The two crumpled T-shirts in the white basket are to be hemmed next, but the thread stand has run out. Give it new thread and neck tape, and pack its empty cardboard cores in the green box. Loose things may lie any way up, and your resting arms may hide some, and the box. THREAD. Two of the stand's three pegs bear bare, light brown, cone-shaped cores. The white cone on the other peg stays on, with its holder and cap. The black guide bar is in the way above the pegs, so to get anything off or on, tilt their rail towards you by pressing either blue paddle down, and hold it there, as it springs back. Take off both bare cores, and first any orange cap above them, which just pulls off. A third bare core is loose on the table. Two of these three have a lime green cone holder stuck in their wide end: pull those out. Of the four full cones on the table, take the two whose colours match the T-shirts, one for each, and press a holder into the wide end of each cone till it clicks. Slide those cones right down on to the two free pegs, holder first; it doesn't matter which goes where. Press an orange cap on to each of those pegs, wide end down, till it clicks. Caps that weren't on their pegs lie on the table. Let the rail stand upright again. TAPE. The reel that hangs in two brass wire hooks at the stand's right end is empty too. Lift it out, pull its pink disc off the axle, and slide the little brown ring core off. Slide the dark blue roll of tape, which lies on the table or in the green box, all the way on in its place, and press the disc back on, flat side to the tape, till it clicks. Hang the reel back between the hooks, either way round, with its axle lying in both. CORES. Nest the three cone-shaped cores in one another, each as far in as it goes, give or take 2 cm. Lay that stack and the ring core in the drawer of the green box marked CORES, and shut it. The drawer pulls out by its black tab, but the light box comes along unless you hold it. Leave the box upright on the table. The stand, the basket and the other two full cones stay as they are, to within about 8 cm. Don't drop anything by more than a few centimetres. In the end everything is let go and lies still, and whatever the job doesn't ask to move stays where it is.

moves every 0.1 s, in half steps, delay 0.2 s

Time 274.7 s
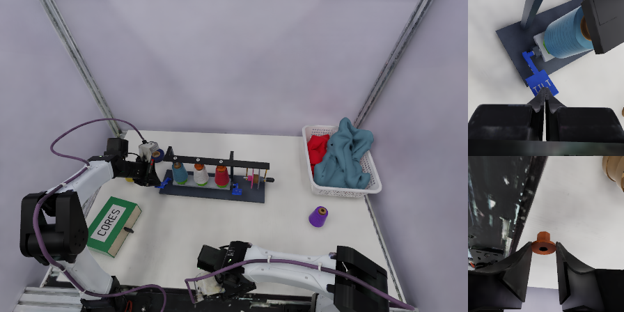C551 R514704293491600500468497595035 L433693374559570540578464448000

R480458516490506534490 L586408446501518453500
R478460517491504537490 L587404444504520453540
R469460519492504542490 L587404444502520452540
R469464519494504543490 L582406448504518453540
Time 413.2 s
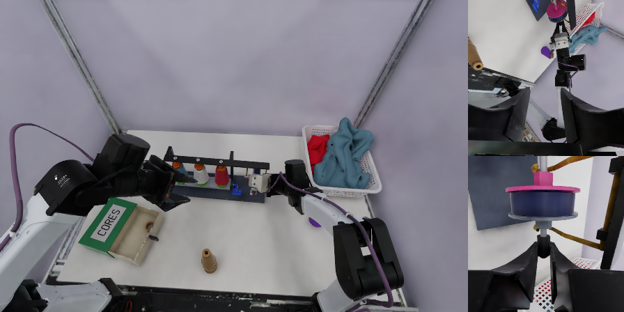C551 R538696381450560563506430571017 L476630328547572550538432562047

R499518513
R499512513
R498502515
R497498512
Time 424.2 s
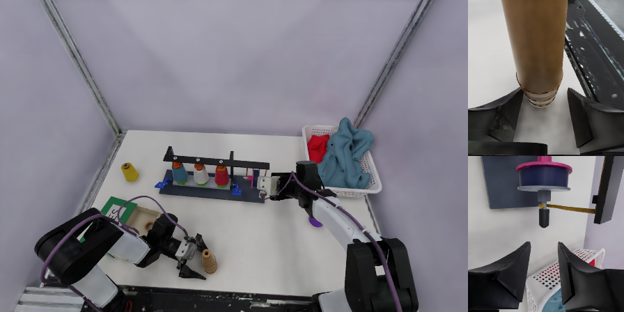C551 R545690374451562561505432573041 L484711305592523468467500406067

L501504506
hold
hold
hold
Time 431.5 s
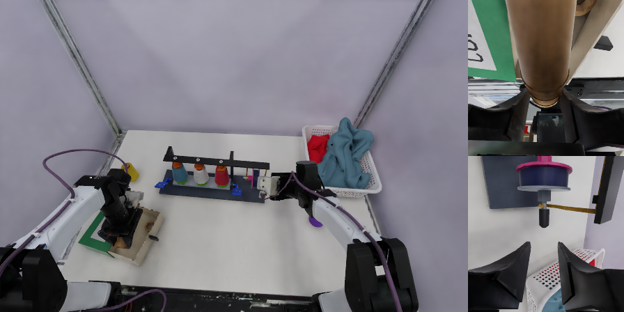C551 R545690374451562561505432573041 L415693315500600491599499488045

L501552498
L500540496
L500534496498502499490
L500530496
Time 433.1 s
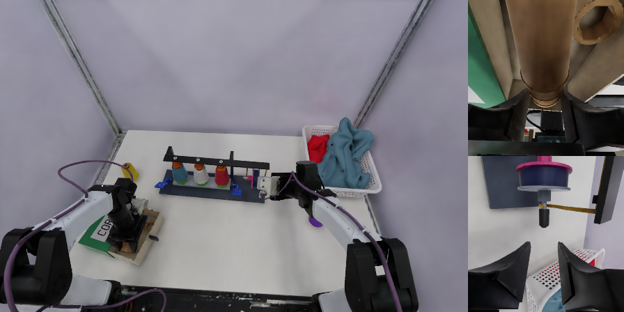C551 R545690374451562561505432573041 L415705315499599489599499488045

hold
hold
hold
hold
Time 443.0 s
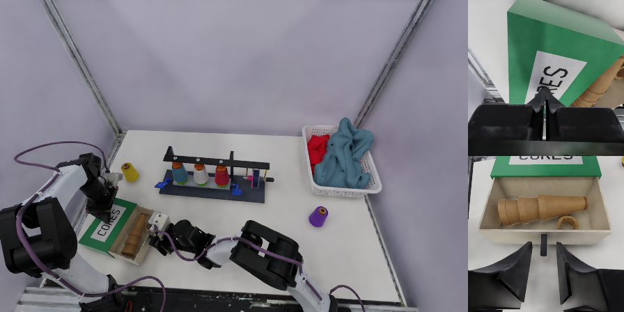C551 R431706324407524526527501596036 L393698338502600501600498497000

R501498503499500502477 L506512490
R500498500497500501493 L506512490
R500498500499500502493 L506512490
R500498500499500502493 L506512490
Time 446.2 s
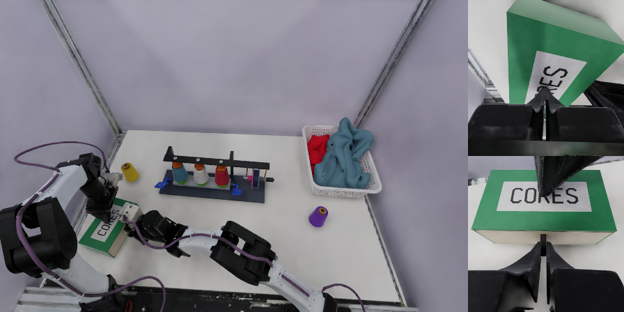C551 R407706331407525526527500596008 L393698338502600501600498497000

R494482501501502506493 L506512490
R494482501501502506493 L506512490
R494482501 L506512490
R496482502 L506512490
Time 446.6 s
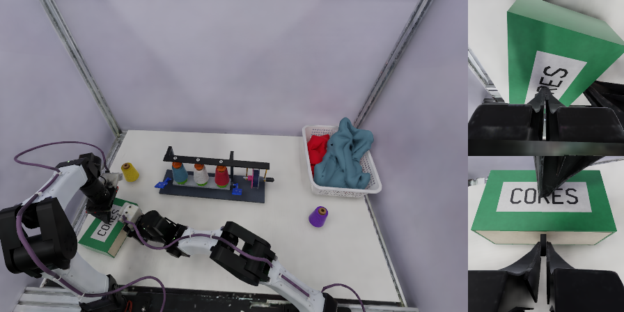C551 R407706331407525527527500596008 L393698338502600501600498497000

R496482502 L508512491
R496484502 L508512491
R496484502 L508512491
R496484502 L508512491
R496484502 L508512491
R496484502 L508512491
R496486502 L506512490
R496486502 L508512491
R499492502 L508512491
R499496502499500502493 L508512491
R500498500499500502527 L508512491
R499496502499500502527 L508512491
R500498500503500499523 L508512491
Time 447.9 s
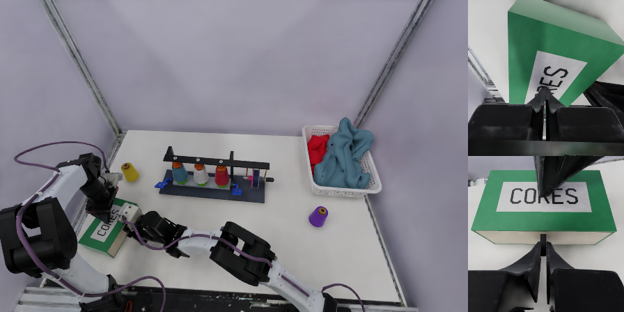C551 R406703332406522528529502596021 L393698338501600501600499497000

R515536495502498485500 L506512490
R517542496503498483500 L509512489495500497500
R517542496505496484500 L509512489495500497500
R517542496505496484500 L509512489495500497500
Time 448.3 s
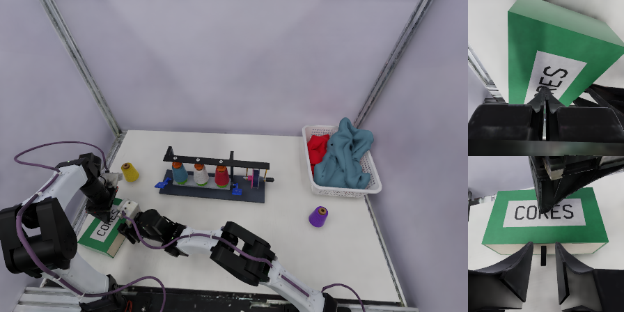C551 R405700332406518528529504595033 L392698338501600501600499497000

R517542496505496484500 L509512489495500497500
R517540496502498485500 L509512489495500497500
R541534491500498486500 L509512489495500497500
R566526485497500486500 L509512489495500497500
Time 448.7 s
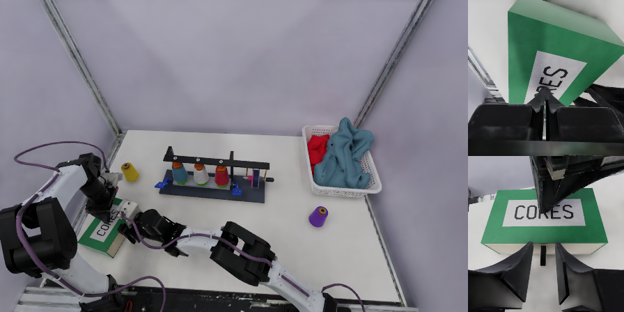C551 R405700332406518528529501596033 L392698338501600501600499497000

R581496485496500491500 L508484491
R572446491 L507456493499500497500
R556402497502500508500 L496426495
R552386504503500511500 L485400502
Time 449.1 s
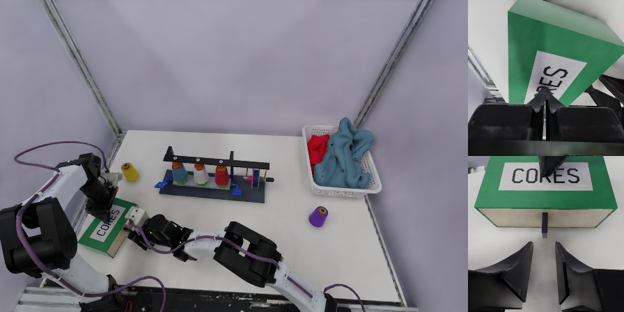C551 R416706328408529527528500596033 L393697337501600500600499497000

R535422508500500507500 L479400503
R523470505 L482418495
R512516500494498494500 L491442485
R511542497492498490500 L495454485
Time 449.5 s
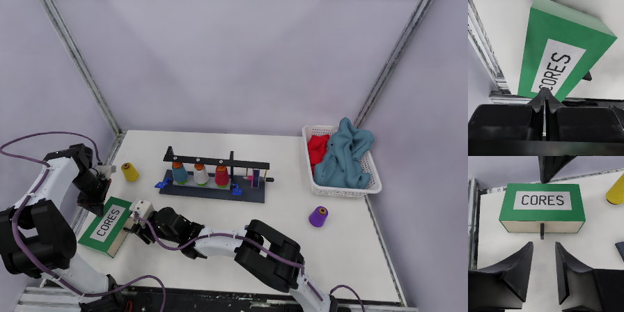C551 R421686329406518529529498596033 L389686340501600503600500499000

R510544499492498490500 L494460491
R510540499492498490500 L493462496
R506532502494500491500 L492464497
R503526502494500494500 L494466498
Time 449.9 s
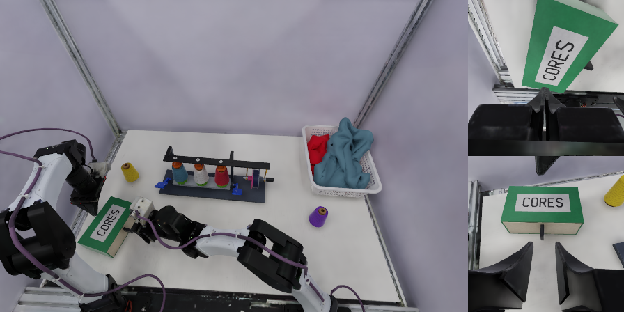C551 R422688328406521528528499596033 L388682338501600501600499498000

R500522500 L494470498
R498516499 L498476499
R498508499 L500482500
L502486501
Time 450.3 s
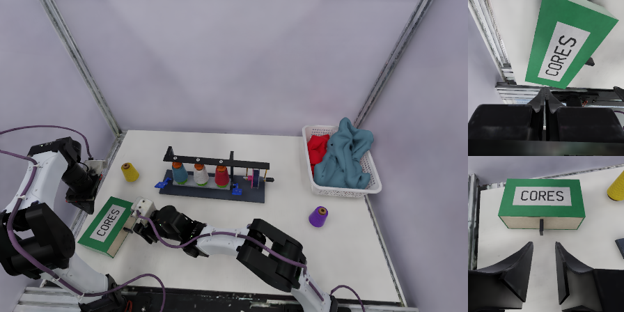C551 R422692328407524527528500596033 L386679338501600501600499498000

R499492502 L501486503
R497492501 L501486503
R497492501 L501486503
R499492502 L501488503
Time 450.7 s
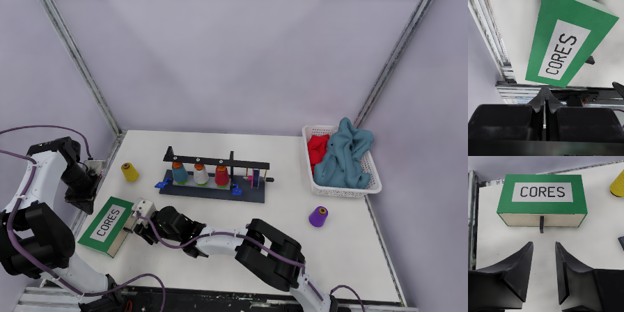C551 R423692328407525527528500596033 L386679337501600500600499498000

R499492502 L502492501
R499492502
R499492502
R499492502
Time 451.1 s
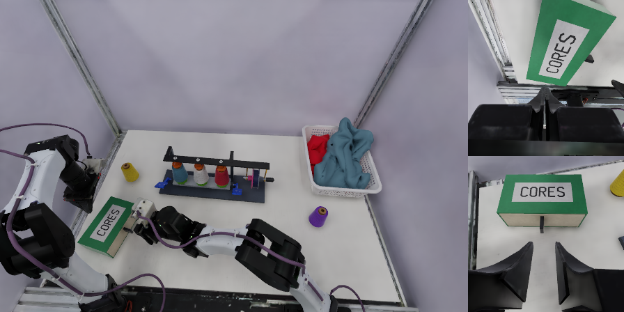C551 R423692328407525527528500596033 L386677338502600501600498497000

R499492502
R499492502
R499492502
R499494502
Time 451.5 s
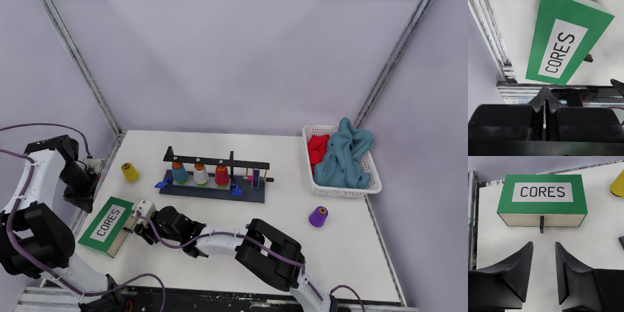C551 R423692328407525527528500596033 L387677338502600501600498497000

R499494502
R499494502
R498494499
R498494499
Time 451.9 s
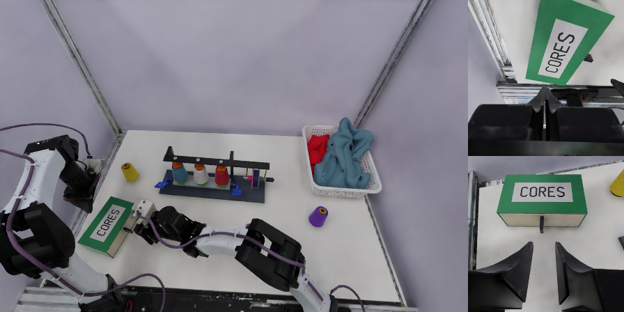C551 R423692328407525527528500596033 L387677338502600501600498497000

R498494499
R498494499
R498494499
R498494499
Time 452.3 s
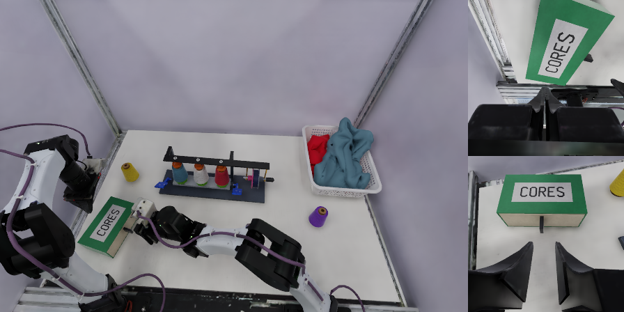C551 R423692328407525527528500596033 L387677338502600501600498497000

R498494499
R498496499
R498496499
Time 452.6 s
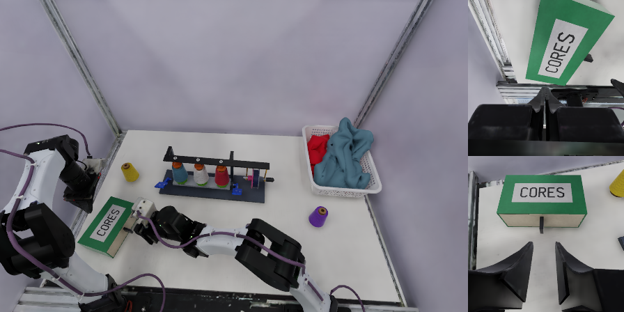C551 R422692328407524527528500596033 L387677338502600501600498497000

done
